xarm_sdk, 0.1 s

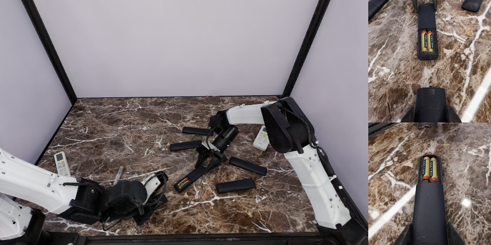R 276 -65 14, -58 60 -55, 73 68 -2, 37. L 131 84 48, 51 -51 -70, -75 -66 -6, 36. Camera -174 -20 663, 73 3 -68, 4 -100 -1
right.set_servo_cartesian([276.3, -65.1, 14.2, -178.2, -56.5, 131.6])
right.set_gripper_position(332)
left.set_servo_cartesian([130.9, 83.9, 48.0, -174.7, -45.7, -52.5])
left.set_gripper_position(321)

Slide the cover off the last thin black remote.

right.set_servo_cartesian([276.6, -64.9, 14.2, -178.2, -56.5, 131.5])
right.set_gripper_position(0)
left.set_servo_cartesian([131.5, 94.5, 40.2, -172.9, -43.7, -52.3])
left.set_gripper_position(0)
